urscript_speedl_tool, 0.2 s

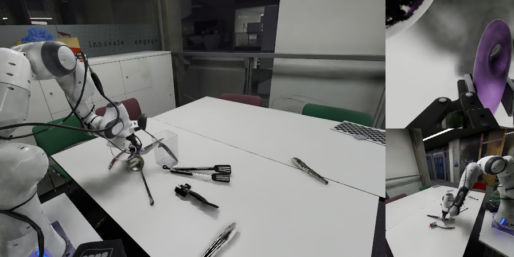R -361 618 1026, 8 96 25, -94 -2 35, 27. Camera 643, -2 42 91, 100 5 0

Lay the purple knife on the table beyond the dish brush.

speedl(in_tool([0.000, 0.000, 0.000, 0.00, 0.00, 0.00]), a=5)
rq_move(254)
